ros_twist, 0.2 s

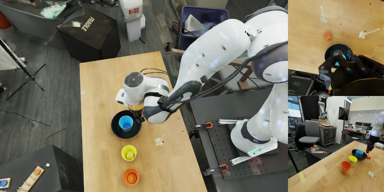R 537 -162 130, 0 0 -100, -34 94 0, 30. Camera 546 222 1006, -6 -50 -86, -99 11 0

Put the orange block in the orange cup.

twist: {linear: {x: -0.038, y: -0.109, z: -0.032}, angular: {x: -0.01, y: 0.00, z: 0.42}}
gripper: {position: 0.030}
